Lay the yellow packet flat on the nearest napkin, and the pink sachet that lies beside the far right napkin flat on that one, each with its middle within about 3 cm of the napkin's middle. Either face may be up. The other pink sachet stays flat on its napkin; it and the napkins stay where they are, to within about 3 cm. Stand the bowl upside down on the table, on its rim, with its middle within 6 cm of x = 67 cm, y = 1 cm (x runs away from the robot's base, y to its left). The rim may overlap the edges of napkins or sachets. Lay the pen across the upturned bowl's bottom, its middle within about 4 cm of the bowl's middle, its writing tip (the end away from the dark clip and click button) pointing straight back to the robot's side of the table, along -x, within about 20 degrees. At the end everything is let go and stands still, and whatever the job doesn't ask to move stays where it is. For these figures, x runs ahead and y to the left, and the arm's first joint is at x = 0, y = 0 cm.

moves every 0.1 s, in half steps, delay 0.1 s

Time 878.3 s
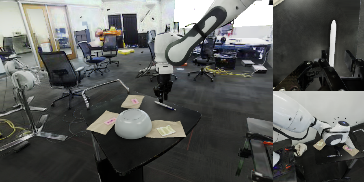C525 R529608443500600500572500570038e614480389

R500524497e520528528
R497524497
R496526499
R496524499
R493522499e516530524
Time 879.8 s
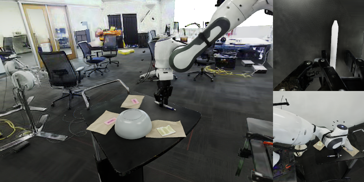C525 R530615443501600502572498569038e621488397

R500500500500500500500
hold
hold
hold
R498502496
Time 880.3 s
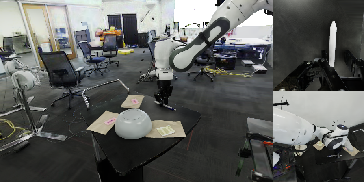C525 R530614443501600502572498569038e621488397

R498502496
R498502496500500500463
R498500496500500500463
R500500497500500500465
R500500497500500500474e507504504
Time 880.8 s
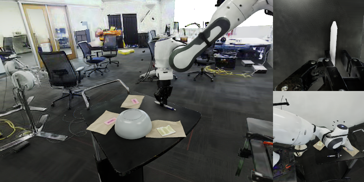C525 R530614443501600502572498569021e621488397

R501478498499512502484e511492499
R500458497499526502491
R501432498499538502491
R504412498497548500491
R505396497497552500491
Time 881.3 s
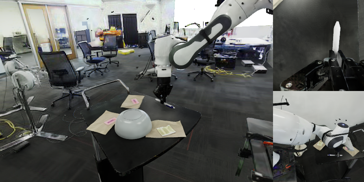C525 R529610443500600501580499560010e623487396

R508388497498554499491
R504396490498554499491
R502406483498556499491
R497428473498556499491
R492448467500556497491
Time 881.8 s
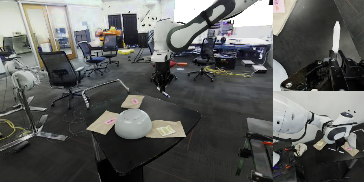C525 R527592443499600500596501529010e624479391

R487468460500556497491
R483480456500556497491
R478488452500556497491
R477492453503556497491
R476494455503558497491
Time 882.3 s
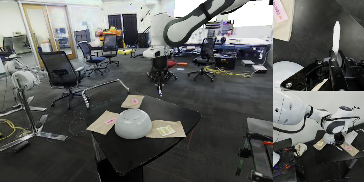C525 R522588437499600498600501494010e621475387

R473492455504558498491
R472492457506558500491
R469490460506558500491
R469492460504558501491
R469492462506558502491
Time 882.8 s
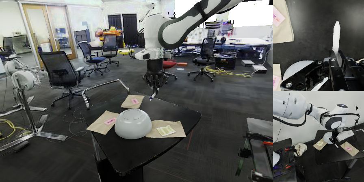C525 R516589428502600498591498460010e616474384

R468492464506556502491
R468492464506556502491
R466490463506558502491
R466490463506558502491e466474451
R465488464506558502491
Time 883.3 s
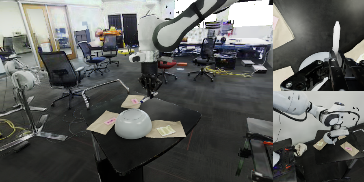C525 R509589419502600498572497430010e610473381

R465488464506558502491
R464486466507558504491
R464484468506558505491
R463486470506558505491
R463486470505558504491
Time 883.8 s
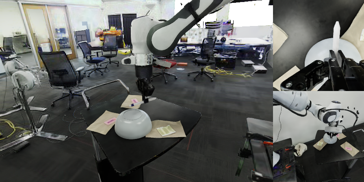C525 R503590410502600498543497410010e604472376

R461486469505558504491
R458486469505558504491
R457486470505558504491
R456486472505558504491
R459490474503558505491
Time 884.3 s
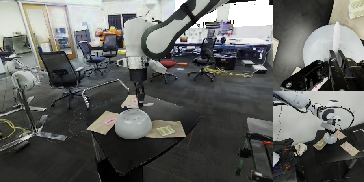C525 R497591402503600498509498400010e599473372

R462496480503558505491
R466504484503554505491
R471512491503550505491
R473514495503542505491
R476510500502530507491
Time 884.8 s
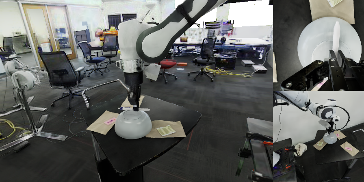C525 R493592397503600499476500403010e595473369

R478512504500522506491
R481512507500520506491
R482514508500520506491
R481514507500520506491
R481514507500520506491
